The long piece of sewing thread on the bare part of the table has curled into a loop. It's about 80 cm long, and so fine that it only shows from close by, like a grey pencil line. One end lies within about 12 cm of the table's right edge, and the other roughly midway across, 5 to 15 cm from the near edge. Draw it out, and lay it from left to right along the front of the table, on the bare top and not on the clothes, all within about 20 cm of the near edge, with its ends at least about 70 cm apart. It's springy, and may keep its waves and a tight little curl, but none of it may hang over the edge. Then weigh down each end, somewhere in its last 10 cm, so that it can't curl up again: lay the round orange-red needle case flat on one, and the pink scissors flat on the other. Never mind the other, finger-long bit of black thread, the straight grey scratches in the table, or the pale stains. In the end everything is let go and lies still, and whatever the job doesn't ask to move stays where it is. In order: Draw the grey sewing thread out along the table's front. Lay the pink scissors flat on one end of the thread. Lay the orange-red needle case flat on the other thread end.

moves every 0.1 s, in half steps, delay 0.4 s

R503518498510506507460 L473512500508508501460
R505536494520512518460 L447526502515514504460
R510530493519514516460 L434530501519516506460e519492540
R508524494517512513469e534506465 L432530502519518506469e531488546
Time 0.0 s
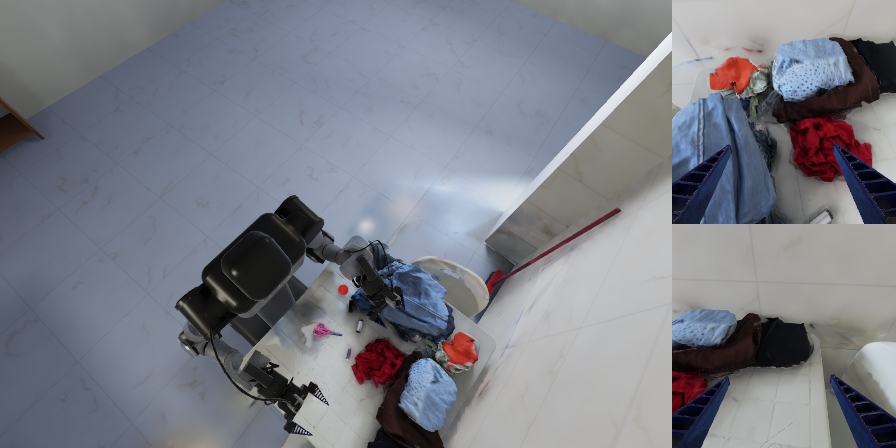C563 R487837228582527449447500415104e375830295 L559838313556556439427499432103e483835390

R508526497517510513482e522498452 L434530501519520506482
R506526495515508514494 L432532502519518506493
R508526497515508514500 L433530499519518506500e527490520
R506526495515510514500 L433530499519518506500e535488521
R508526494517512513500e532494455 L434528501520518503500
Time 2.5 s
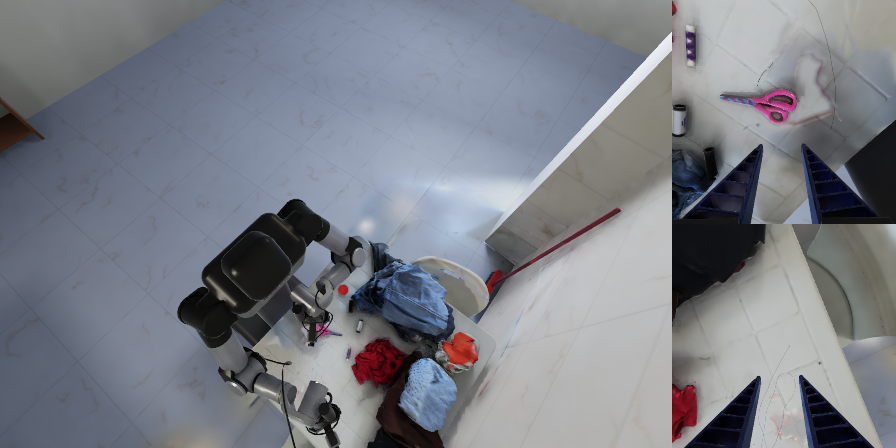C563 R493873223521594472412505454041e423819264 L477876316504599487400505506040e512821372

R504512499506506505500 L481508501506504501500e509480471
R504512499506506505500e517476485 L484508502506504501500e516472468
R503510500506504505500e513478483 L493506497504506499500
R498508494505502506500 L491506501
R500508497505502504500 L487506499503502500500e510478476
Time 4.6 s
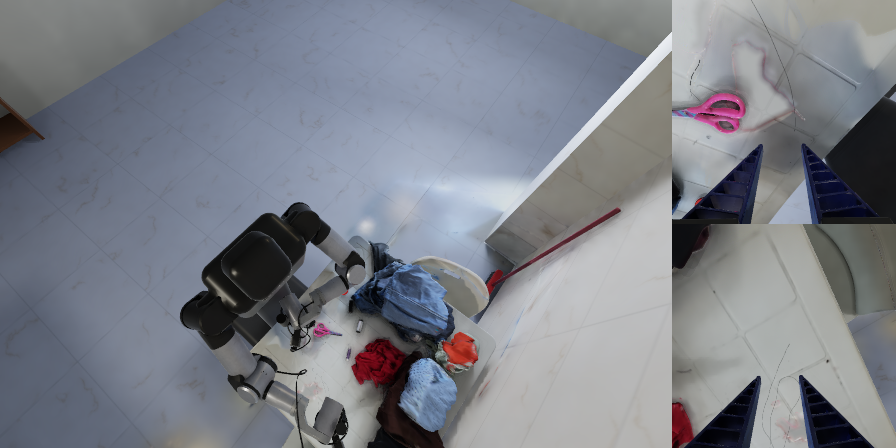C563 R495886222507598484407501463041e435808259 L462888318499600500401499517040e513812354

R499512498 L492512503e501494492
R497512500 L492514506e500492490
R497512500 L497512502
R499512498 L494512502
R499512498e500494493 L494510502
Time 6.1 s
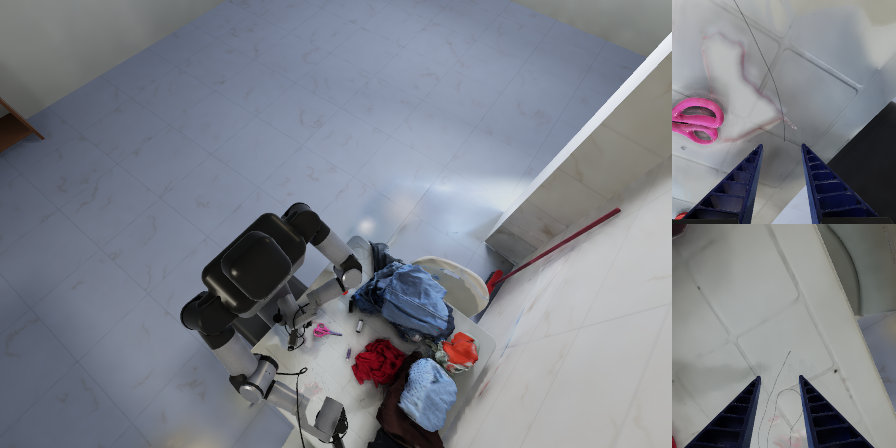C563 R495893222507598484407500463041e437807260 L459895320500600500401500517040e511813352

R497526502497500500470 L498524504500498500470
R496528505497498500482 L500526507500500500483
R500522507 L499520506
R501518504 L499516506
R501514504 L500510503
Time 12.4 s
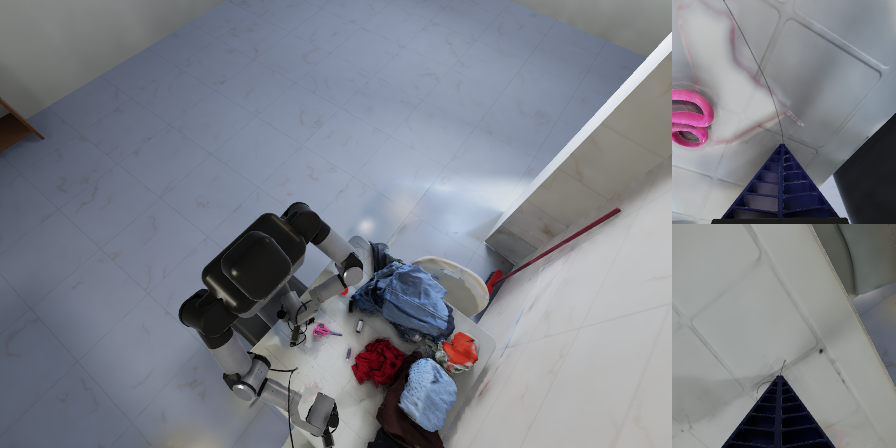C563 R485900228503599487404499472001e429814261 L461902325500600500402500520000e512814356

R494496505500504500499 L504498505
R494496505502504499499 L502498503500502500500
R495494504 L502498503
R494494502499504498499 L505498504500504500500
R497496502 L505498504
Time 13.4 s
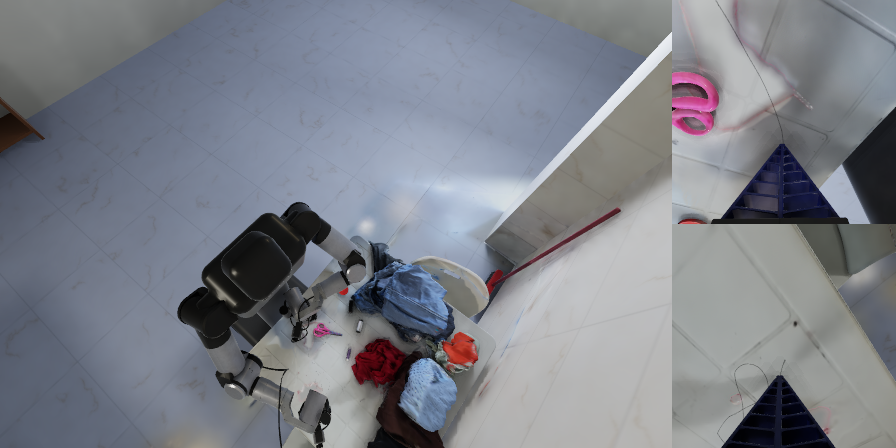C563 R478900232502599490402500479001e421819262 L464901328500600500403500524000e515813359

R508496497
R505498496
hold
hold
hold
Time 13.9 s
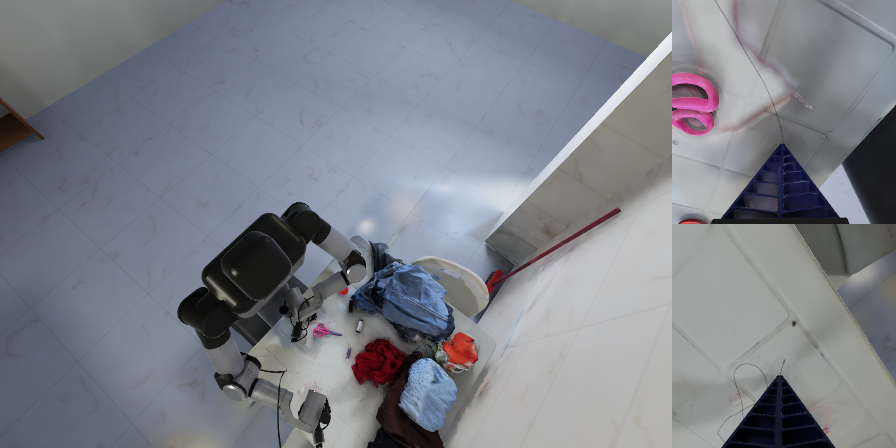C563 R478899232502599489402500479001e420818261 L464901328500600500403500524000e515813359

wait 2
R481500511503506500499 L514498522500502500500
R465500523503510500499 L530498545500506500500
R452500530503512500499 L538500559500508500500
R454500531502512499499 L535500561501508502500
R452500530502512499499 L536500563501508502500
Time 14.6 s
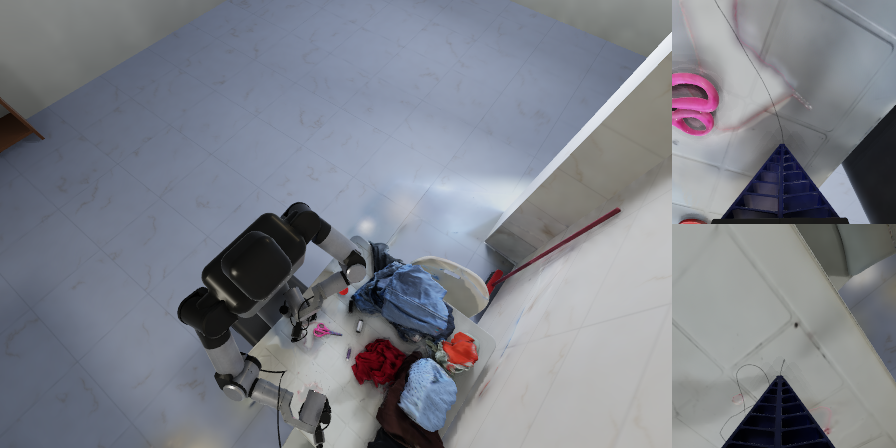C563 R478899232502599489402500480001e419819261 L464901329500600500403500525000e516812360

R452500532504510499499 L536500560500506500500e527488572
R451500531504512499499 L536500563500506500500e524490577
R449500532503514500499 L536500563501506502500
R468498521502508499499e462500498 L521500539
R468498521502506499499e460496497 L523500538500504500500
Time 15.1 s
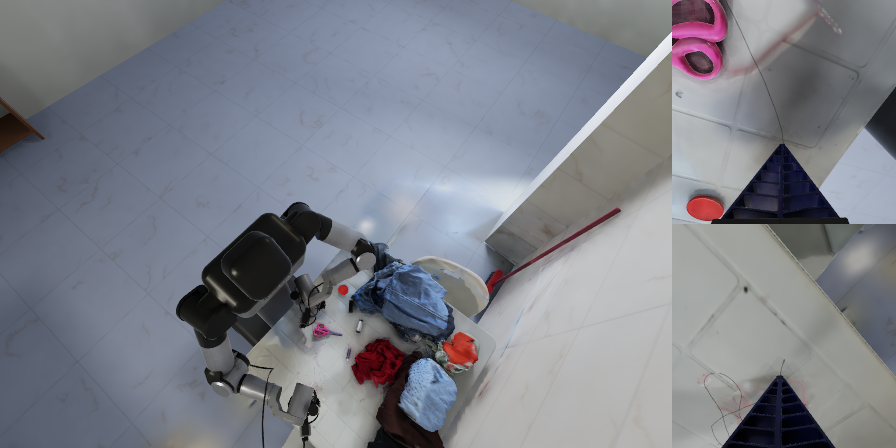C563 R467899239501600491400500490001e407823264 L475901343500600500405500531000e525808372

R457500526502510499499 L531498549500508500500e511480569
R447502536503512500499 L541500567503508500500e509474585
R468500521503508500499 L520500538
R470498520503508500499 L525498534500502500500
R457498526502512499499e452492505 L534498547498506501500
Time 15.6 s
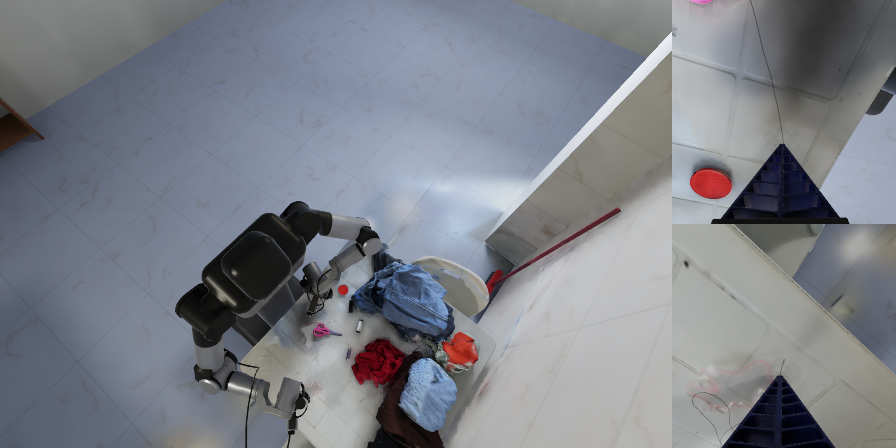C563 R457899245501600493400501500001e396825266 L483901355500600499407501537000e530803386

R445500533503512500499e440490509 L544500564502506499500e501460573
R469500522 L523500538e495482551
R470500524502508499500 L523498535500502500500
R458498528502512499500 L536496546498506501500
R446500532503514500500e445484516 L546498563503506500500
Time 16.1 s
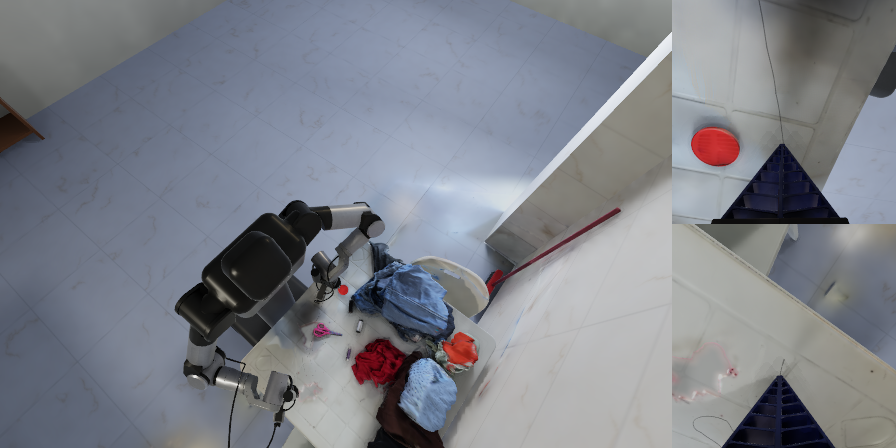C563 R446899252500600495400501510001e385825270 L492900368500600500409500542000e532795401

R469498518502508499500e464484499 L525500538
R468500523503506500500 L530500538502504499500e488476538
R460500529503510500500 L538500546499508498500e485464548
R447500533503512500500 L549500564502504499500
R469498518502508499500 L528500539
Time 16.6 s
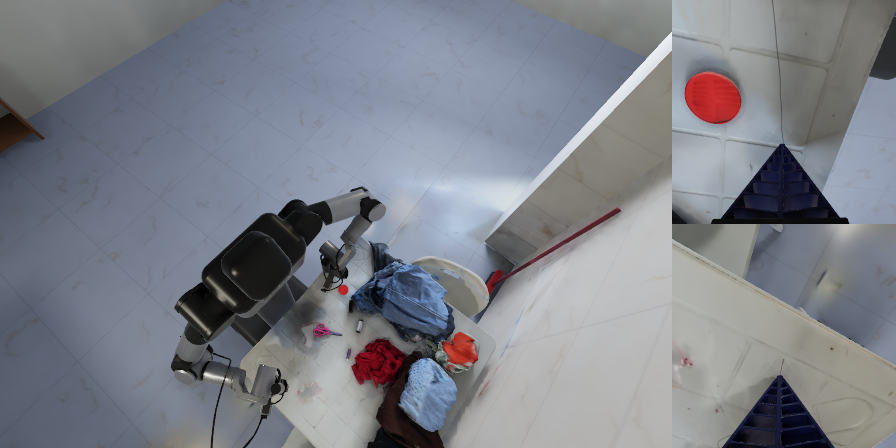C563 R436899258500600496402501518001e373823274 L500899379499600500411500546000e532785413

R471500518502508499500 L531500539502502499500
R463498524502512499500 L537500547500506500500
R454500528501512502500e456476522 L546500560503506498500
R462498523500510500500e463476517 L544500554502506499500
R463500524502508499500 L546500553500506500500e484472526
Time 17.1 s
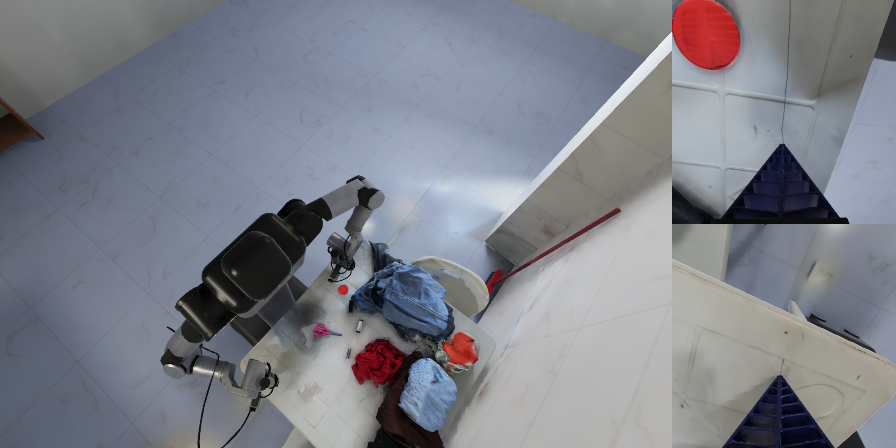C563 R426900264500600499403500526000e364820279 L509899389499600500414500551000e530777421

R479500515 L547500555502504499500e485476523
R492498503 L539502551502502499500
L525502531
L520502528502502499500
L519500523
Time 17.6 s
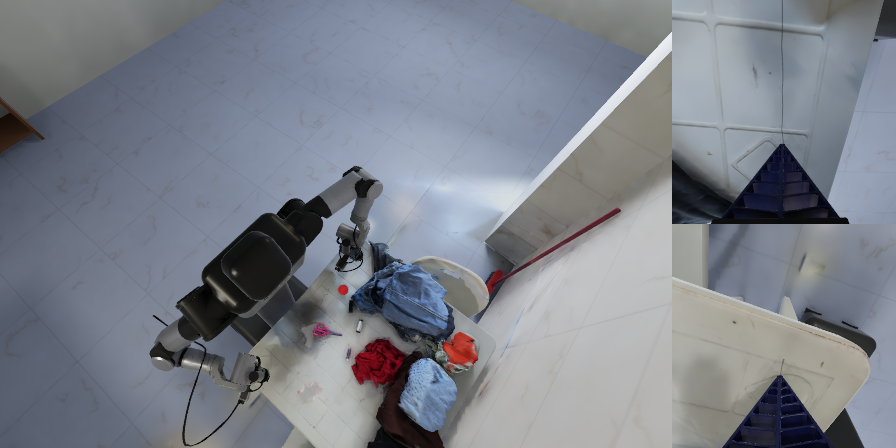C563 R417900271500600500406500534000e356816284 L519899402499600500417499556000e527769427

L522500526502502499500
L517500520
R500502500 L506502505
L498504497
L494504492
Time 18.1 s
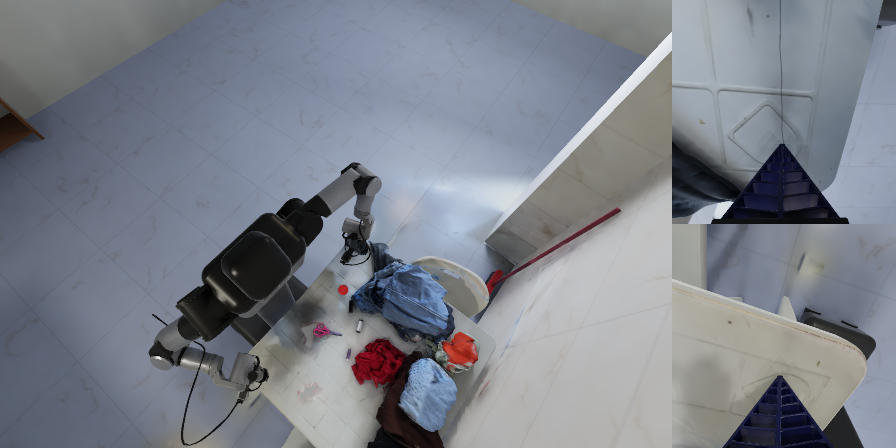C563 R417900271500600500406500534000e355815284 L525899409499600500419500558000e526766428

R500504500 L491504491
R500504500 L490504493
R501504502 L489504491
R501504502 L492502496
hold
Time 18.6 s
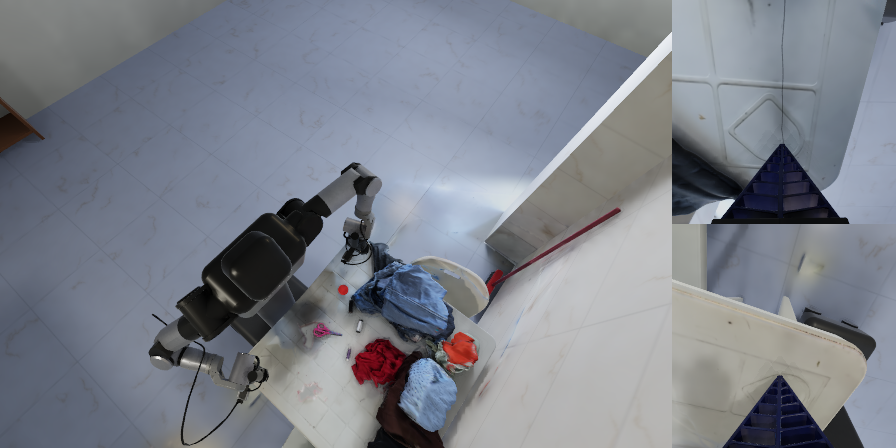C563 R417900270500600500406501534000e355815284 L526899409500600500419500558000e526766428

hold
hold
hold
hold
hold
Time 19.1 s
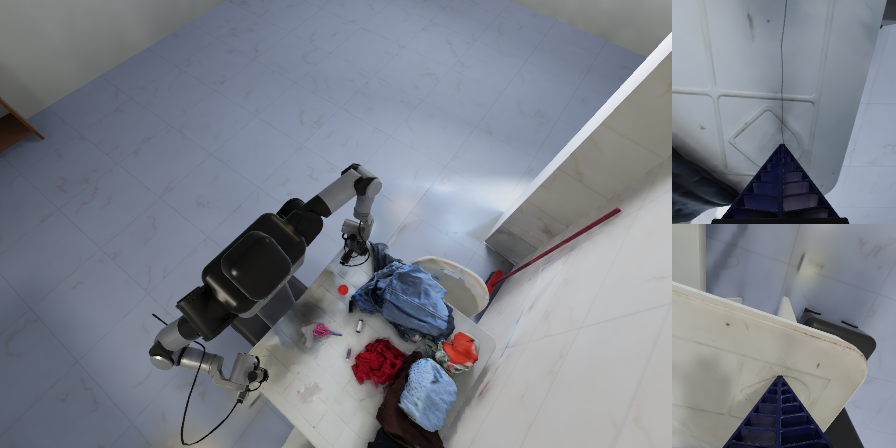C563 R417900270500600500406500535000e355815285 L524900408500600500419500559000e526767428

hold
hold
hold
hold
hold
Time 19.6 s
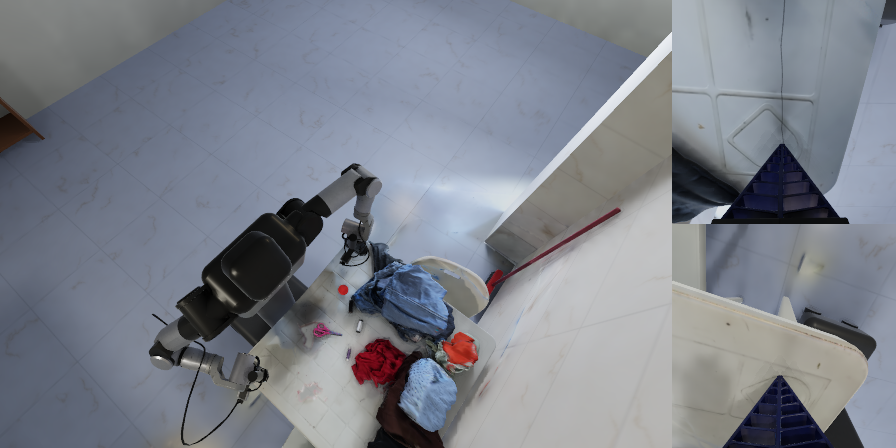C563 R417900270500600500406500535000e355815285 L524900408500600500419500558000e526767428

hold
R501488509500514500540
R503476515500528500540
R504474522500532500529
R506480525500532500509
R505486531500532500500
R506492533500532500500
R502496523503518500500
R502496520503514500500
R501496519500520500500e496498515
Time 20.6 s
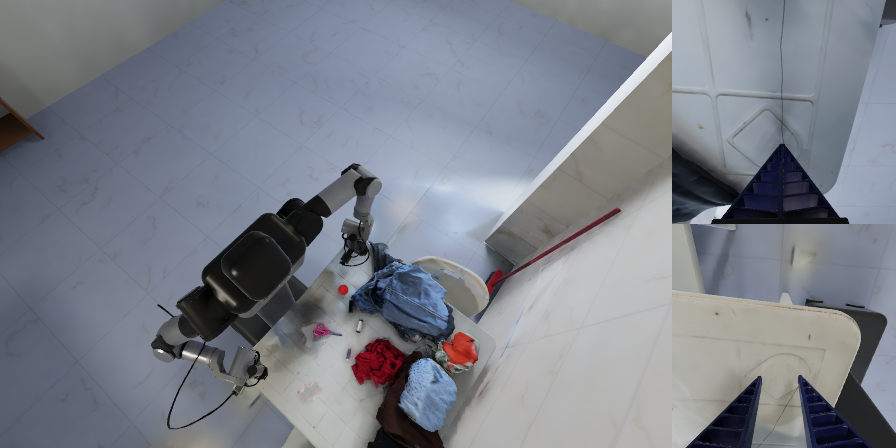C563 R418896275500600499418501557039e355817291 L524900408500600500419500558000e526767428

R502496523500520500500e496498515
R501498514500510500500
R501498512500510500500
R502498513500512500500
R503496518500514500500
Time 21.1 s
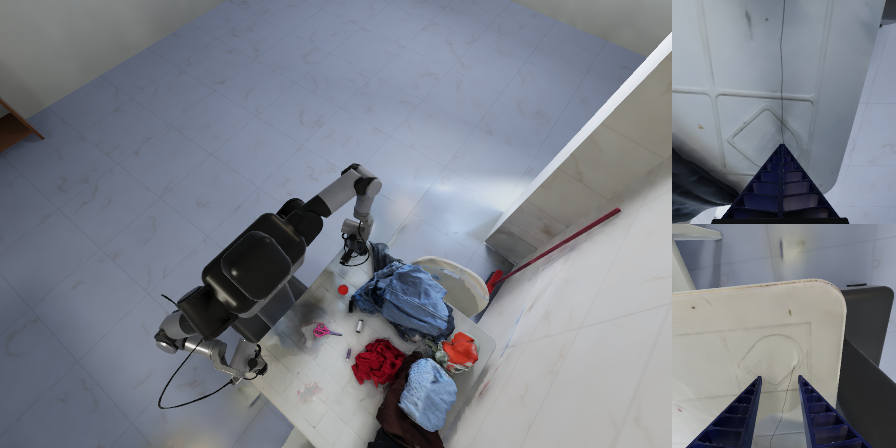C563 R419895281500600500430500572039e356818298 L524900408500600500419500558000e526767428

R500496517500514500500
R501498514503512500500e496498505
R500498507503506500500e496498495
hold
hold
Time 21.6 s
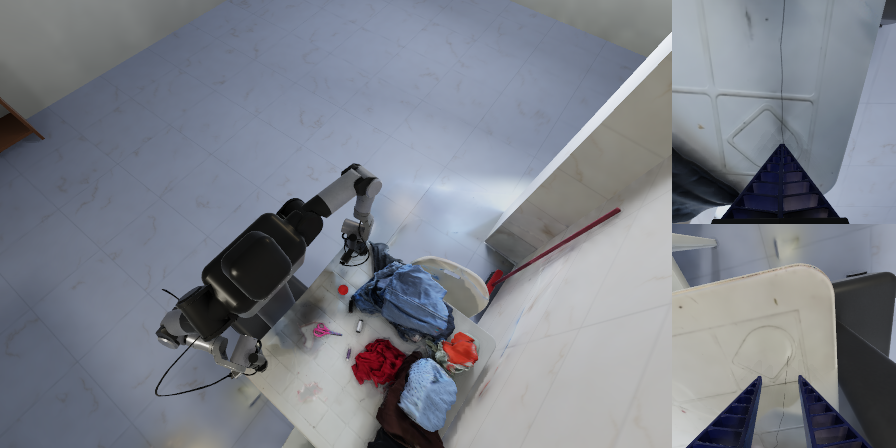C563 R420895284500600499438501579039e356819302 L524900408500600500419500558000e526767428

hold
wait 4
R500512503500502500471
R501522504500504500471
R500526507500506500483
R500520507
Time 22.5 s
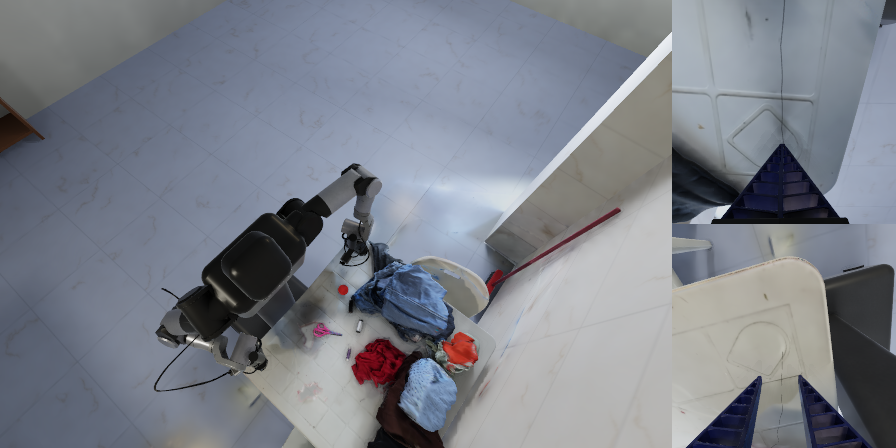C563 R420895285500600500441500581039e356819303 L524900408500600500419500558000e526767428

R499516506
R500516503
R500516503
R500512503
R501508502
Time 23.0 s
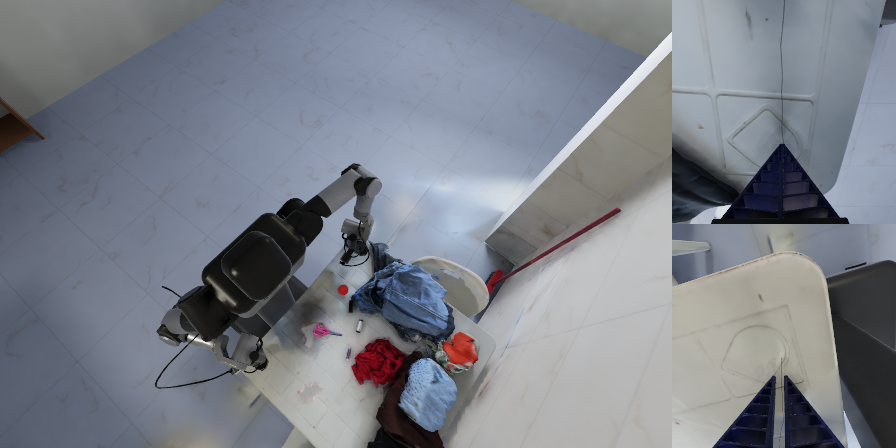C563 R420899286500600500444500583011e356819304 L524900408500600500419500558000e526767428

R501508502
R502508503
R501504502
hold
hold
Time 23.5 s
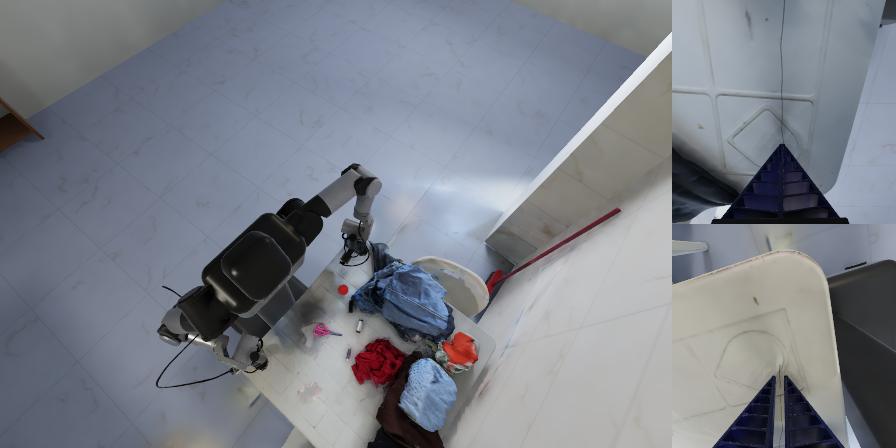C563 R420902286500600500444500583011e356819305 L524900408500600500419500558000e526767428

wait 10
R501504502
R501506502
R501504502
R501504502
R501504502
R501504502
R501504502
R501504502
R501504502
R501504502
R501504502
R501504502
R501504502
R501504502
R501504502
hold
R501502502
hold
hold
hold
hold
R501502502500502500490
R501502502500502500490
hold
hold
hold
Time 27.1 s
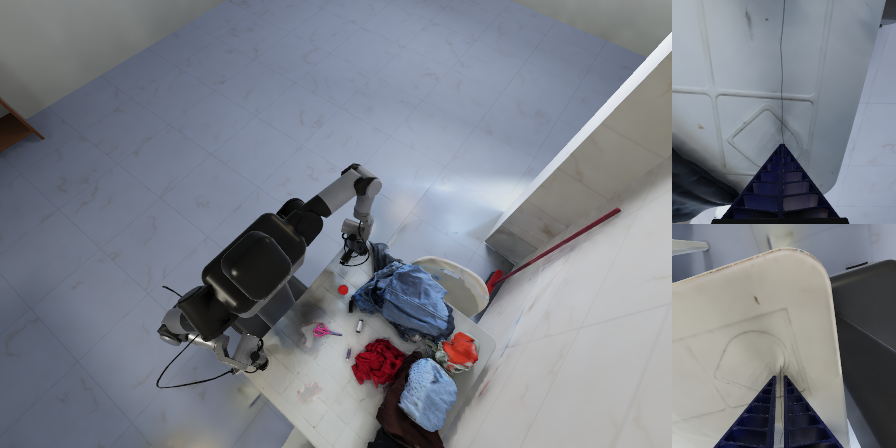C563 R420902286500600500444500583006e356819305 L524900408500600500419500558000e526767428

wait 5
R495494484500494500500
R491486464500490500500
R488488442498488501500
R491494440498486501500
R489498437498486501500
R489498444498488501500
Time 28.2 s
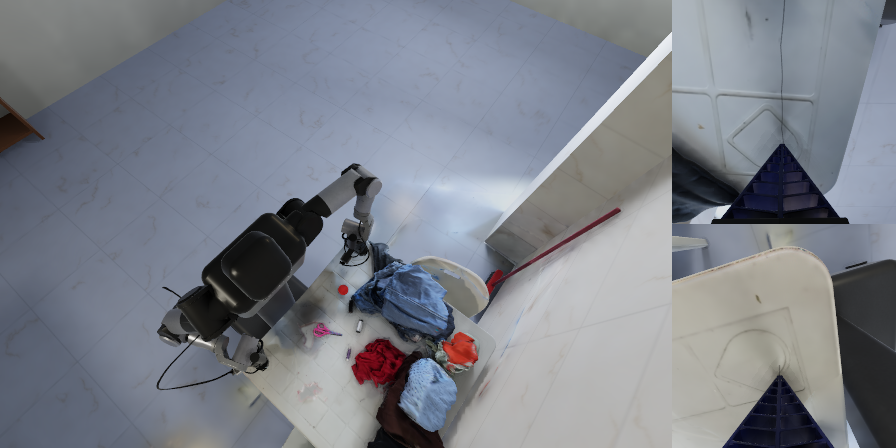C563 R420901285500600501442500581000e356819303 L524900408500600500419500558000e526767428

R493500460497494500500
R495500469497494500500
R493498470500492500500
R495498466498494501500
R497498475497496500500
